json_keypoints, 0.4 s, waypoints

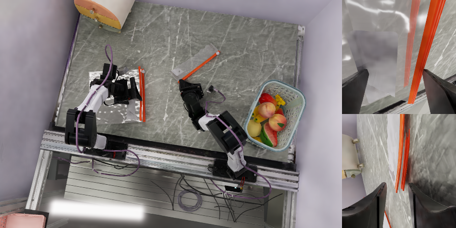R 372 -4 26, 89 22 -39, -30 -34 -89, 32. L 250 215 38, 20 -49 -85, 23 -82 52, 77. Camera -52 -11 1371, 19 3 -98, 17 -99 0
{"right": {"points": [264.7, -30.4, 72.5, 380.0, 4.5, 48.9, 364.1, -13.2, 2.6]}, "left": {"points": [225.4, 273.0, 139.7, 260.5, 174.7, 63.0, 238.5, 254.6, 12.2]}}

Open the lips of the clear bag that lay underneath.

{"right": {"points": [263.8, -31.6, 70.0, 379.4, 2.4, 46.1, 363.2, -15.7, -0.4]}, "left": {"points": [221.9, 271.8, 129.6, 254.0, 164.0, 59.7, 233.2, 255.4, -1.3]}}
